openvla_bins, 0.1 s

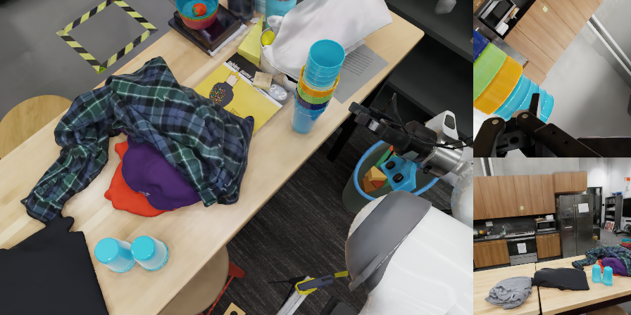R 233 -94 730, -89 -45 -2, -16 35 -92, 88. Camera 909, 0 -39 -92

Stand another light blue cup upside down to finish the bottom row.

131 123 130 141 133 133 254
